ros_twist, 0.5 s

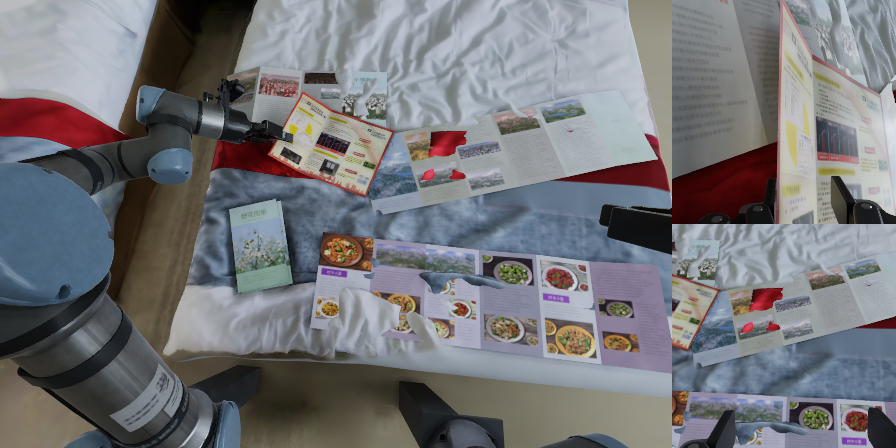R 380 -359 430, 48 -1 -88, 2 -100 2, 88. L 687 137 43, 20 -74 -64, -23 -67 71, 40. Camera 256 -61 738, 29 6 -96, 8 -100 -4

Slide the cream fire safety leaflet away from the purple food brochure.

right_twist: {linear: {x: 0.000, y: 0.000, z: 0.000}, angular: {x: 0.00, y: 0.00, z: 0.00}}
right_gripper: {position: 0.088}
left_twist: {linear: {x: -0.009, y: -0.009, z: 0.029}, angular: {x: -0.08, y: -0.23, z: 0.25}}
left_gripper: {position: 0.000}
